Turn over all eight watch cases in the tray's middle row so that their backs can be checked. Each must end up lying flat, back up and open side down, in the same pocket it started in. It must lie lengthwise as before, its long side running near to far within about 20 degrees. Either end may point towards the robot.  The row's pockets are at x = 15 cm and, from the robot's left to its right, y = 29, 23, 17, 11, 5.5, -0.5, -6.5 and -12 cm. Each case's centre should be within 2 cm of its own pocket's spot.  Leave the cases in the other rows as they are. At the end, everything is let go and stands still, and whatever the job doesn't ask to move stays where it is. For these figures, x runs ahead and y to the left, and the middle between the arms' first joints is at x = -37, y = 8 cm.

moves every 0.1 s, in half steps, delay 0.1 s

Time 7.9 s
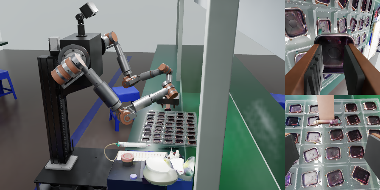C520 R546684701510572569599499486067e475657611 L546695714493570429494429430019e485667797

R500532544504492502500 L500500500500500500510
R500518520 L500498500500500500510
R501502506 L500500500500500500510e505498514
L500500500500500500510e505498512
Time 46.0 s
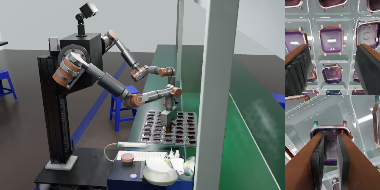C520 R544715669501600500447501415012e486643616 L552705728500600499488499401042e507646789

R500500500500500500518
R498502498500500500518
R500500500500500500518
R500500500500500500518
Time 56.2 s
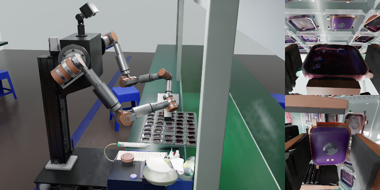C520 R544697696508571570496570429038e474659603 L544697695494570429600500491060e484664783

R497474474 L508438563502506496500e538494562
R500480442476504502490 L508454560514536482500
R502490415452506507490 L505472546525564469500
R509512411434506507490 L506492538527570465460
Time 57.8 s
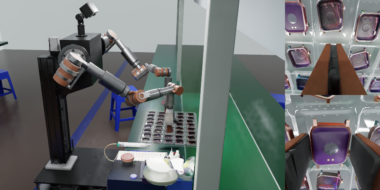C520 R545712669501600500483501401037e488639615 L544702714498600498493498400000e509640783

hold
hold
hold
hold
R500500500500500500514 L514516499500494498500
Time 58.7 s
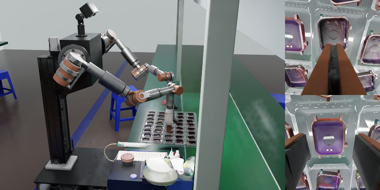C520 R544710669500600500484500401043e489639615 L551712714501600499502499400000e508639780

R502456500 L502530502
R502474500 L500514500500500500530
R502492500 L500502500500500500530
L500500500500500500515
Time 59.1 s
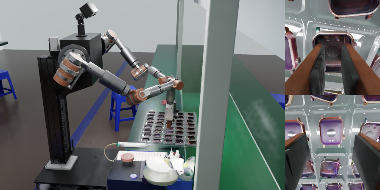C520 R545704669501600500484500401043e490637615 L552715714501600499504499400019e508639778

L500500500500500500510
L500500500500500500510
L500500500500500500510
L500500500500500500510
L500500500500500500510
L500500500500500500510
L500500498500500500510
R500492500504488496524 L500488498500500500510
R500484500507478489524 L500476500500500500510
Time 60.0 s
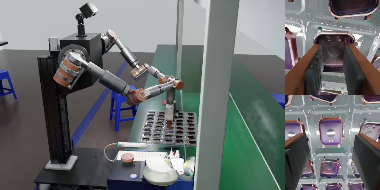C520 R545703669502600502487502401060e489639611 L552715714501600500503500400019e508639779

R502476500514460480507 L499450492484502502510
R502470500519442474500 L496430482468506501510
R502470502523434470500 L485436451442508502510
R498472504525428467500 L472446422422510504510
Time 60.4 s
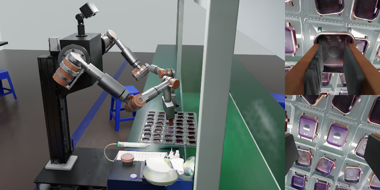C520 R546697671517597520529514405067e487644598 L550701706500596473499473404019e507644788

R497476506523428468500 L469458415426512503510
R497478510525428467500 L468474419432510503510
R495480515525426467500e470524445 L474486438454506503510e452550501
R494482519525426467500e474522462 L482492460476502502510e468528485
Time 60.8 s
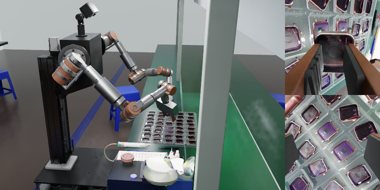C520 R545692674520585548580514441067e482648583 L544696691494574432494432427019e500656797

R492488525523436472500 L492494477490500501510
R495490527521440474500 L497500494498500502510
R494492525516456480500 L500500500500500500510
R496492520511472487500 L500500500500500500510
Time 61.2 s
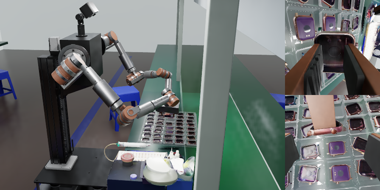C520 R543689679510573567599502483067e480650580 L543694688494570429494429430019e497659796

R497496512505486493500 L500500500500500500510
L500500500500500500510
L500500500500500500510
L500500500500500500510
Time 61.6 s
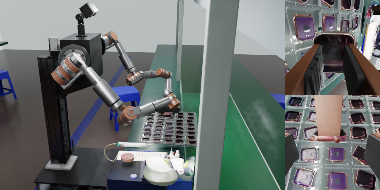C520 R543688681508571570600499490067e480651581 L543694688494570429494429430019e497659796

R499510510 L500500500500500500510
R500522522 L500500500500500500510
R499534534 L500500500500500500510
R500542542 L500500500500500500510
R499534534500500500491 L500500500500500500510
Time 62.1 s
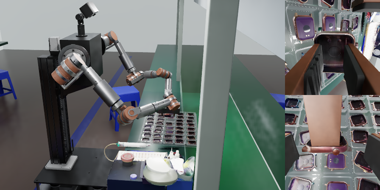C520 R544694687508571570599499489067e480652586 L543694688494570429494429430019e497659796

R500522524500500500491 L500500500500500500510
R499510512500498500473 L500500500500500500510
R498502502500500500475 L500500500500500500510
R500500500500500500490 L500500500500500500510
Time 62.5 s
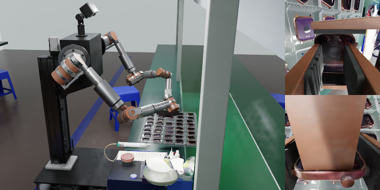C520 R544697690508571570599500489045e479653589 L543694688494570429494429430019e497659796

R502502500500500500491 L500500500500500500510
R500500500500500500491 L500500500500500500510
L500500500500500500510
L500500500500500500510
L500500500500500500510
L500500500500500500510
L500500500500500500496
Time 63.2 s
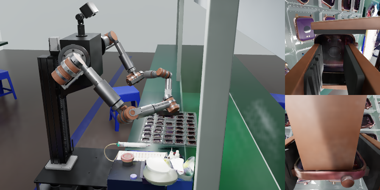C520 R544697690508571570599500489045e479653589 L543694688494570429494429430019e497659796

hold
hold
hold
hold
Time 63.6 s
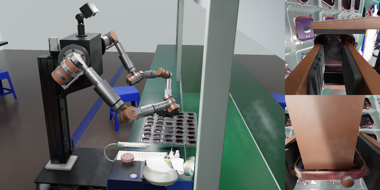C520 R544697690508571570599500489045e479653590 L543694688494570429494429430017e497659796

hold
L501494506
L501488510
L502480522
L503470530
R502500500502518518490 L505470530
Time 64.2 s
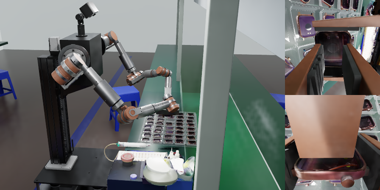C520 R543697691508570571599500490045e479653590 L543690692493570429494429430016e497659798

R502500500503534534490 L505474526
R500500500505554554490 L504484516
R498500502507572572490 L503492508
R500500502508576576490 L500496504
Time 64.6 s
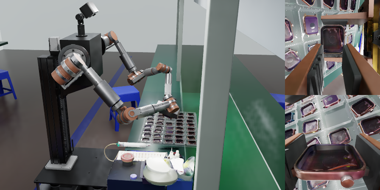C520 R544698690508571570579538452045e478655591 L543687695494570429494429430016e498658801

R500500500508578578490
R500498502510578575490 L500500500500500500533
R498500502510578577490e481522530 L500500500500500500533
R498502500508578578490e480520536 L500500500500500500514
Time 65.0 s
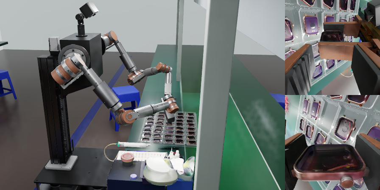C520 R544698690508571570505570429045e476657595 L544686695494570429493429430050e498658802

R498500502508578578490
R500498502510578577490
R500498504510578577490
R498500502508578578490
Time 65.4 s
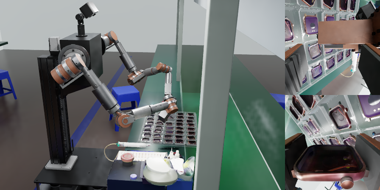C520 R544698690507571570427552455045e472661602 L544686695494570429493429430050e498658802

R498500502508576576490
R500500502507570570490
R500498502506564564490
R498498502505532532490e489506529
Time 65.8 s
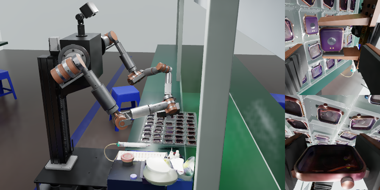C520 R544698690507571570400503507045e470662608 L544686695494570429493429430050e498658802

R498498502503506506490e492504517
hold
hold
hold
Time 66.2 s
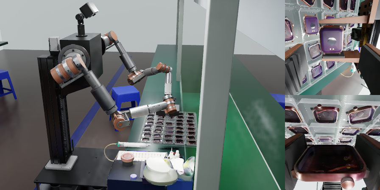C520 R544698691507571570400500510045e468663610 L544686695494570429493429430050e498658801

L499512492
L498522482500498502500
L497532472500496504500
L494538464
L495530472
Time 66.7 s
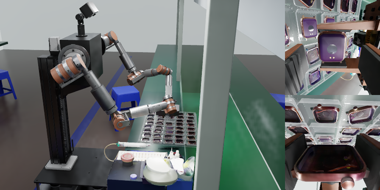C520 R544698691507571570400500510045e468663610 L544692690494570429496428430050e497658798

L496520480
L499510490500500500475
L500502496500500500475
L500500500500500500488
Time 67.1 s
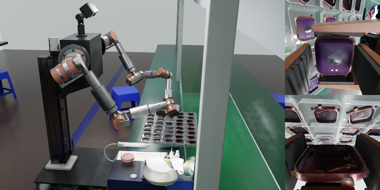C520 R544698691507571570401500510045e468663610 L544695688494570429496429430037e496659796

L500498500500500502488
L500500500500500500488
hold
hold
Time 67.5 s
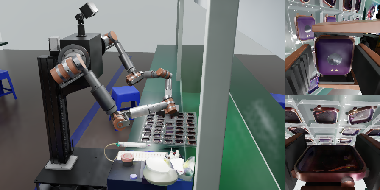C520 R544698690507571570401500510045e468663610 L543695688494570429496429430037e496659796

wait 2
R500500500500500500516
R500500500500500500516
R500500500500500500505
hold
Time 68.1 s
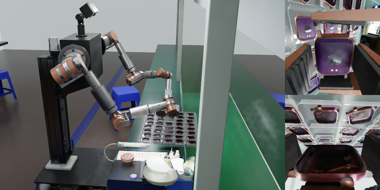C520 R544698690507571570401500510061e468663610 L543695688494570429496429430037e496659796

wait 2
R499488488
R498476476
R497454452498498498500 L501486512
R495436434498496498500 L503474526
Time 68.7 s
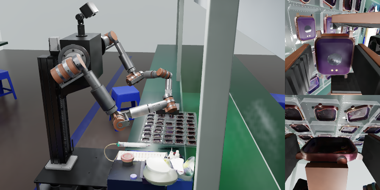C520 R542692686506571570400500508061e471662607 L543694688494570429496429430037e498658796

R495452428484464485460 L514484557524500498490
R493472430469434475460 L522494580548502495490
R496494440465430471460 L530518581567504489490
R497514448467430471475 L531544573579504488490
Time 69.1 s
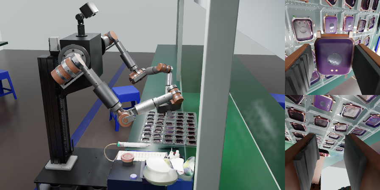C520 R541685672494582557406514469006e480653599 L547695705496589455494455411037e504650794

R493526452465428473495 L525560554573504491490e525436411
R494528458467428473500 L517566528560504492490e502452399
R494528458467426473500 L505558514536502494490
R494532456465428473500e513480505 L498538500512502497490
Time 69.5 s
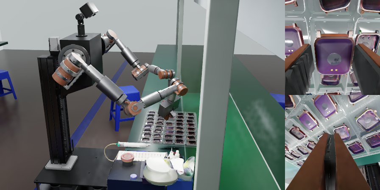C520 R538692662488595528442516420000e487644597 L550708712500600498490498401037e508640780

R494536464469436475500e502494504 L498528500
R495542470472442477500 L498522498
R496540482478456482500 L500512498
R499534494487470489500
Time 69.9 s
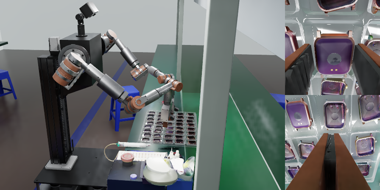C520 R537701655498600502483502402000e488643597 L551713713501600499490499401037e507639778

R500518498494486497500
hold
hold
hold
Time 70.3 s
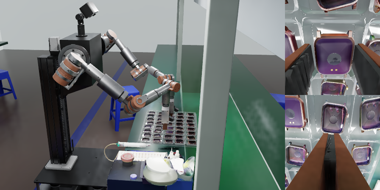C520 R537703655500600500490500400000e488643597 L551713713501600499490499401037e507639777

R510518497500508500500 L500500500500500500514
R520534494500516500500
R519548492500520500500 L500484500500500500496
R515556492500520500500 L500470500500500500490
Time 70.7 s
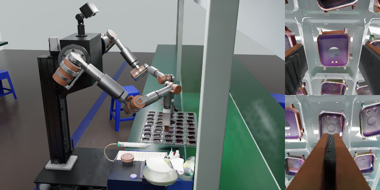C520 R541709654501600500480500402000e487644598 L550712713501600500489500401044e507639778

R506544495500512500500 L500462500
R498528500 L500458500
R498514500500500500530 L502474500
R498504500500500502530 L502492500
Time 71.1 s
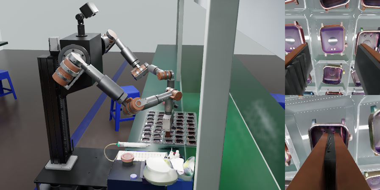C520 R542715654501600500475500403012e486646599 L550704712501600499489499401042e508638778

R500500500500500500518
R500500500500500500518
R500502500500500500518
R500500500500500500518
R500500500500500500518
R500500500500500500518
R500500500500500500518
R500488500500500500518 L500488500494510497524
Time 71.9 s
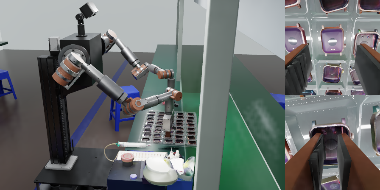C520 R542715654501600500474501403012e486646599 L550704712501600499489499401042e509638780

R500476500500500500518 L502474498489522493524
R503450510516496496518 L501464494482540486507
R504430518532494495518 L497456486476554480500
R505436546555490490518 L492464477472564477500
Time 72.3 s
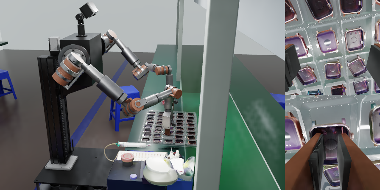C520 R542706656502599512477512403012e484648595 L550696710509598484461489409066e510641789

R506444578575486486517 L490470465467570473500
R502464582571488489517 L488480463467570473500e482538556
R500476584567490489517 L486486461469570473500e479538546
R499486566546494493517e460544522 L484492457467570475500
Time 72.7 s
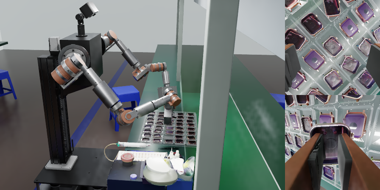C520 R543695675508578562492563422013e477656588 L547691701512588454417484447066e509647801

R498492544524498500516e479524530 L483492455467570475500
R498494524510498499516 L485494455472564477500
R501498506502500500516 L485494455474558479500
R500502500500500500516 L488494463480540486500
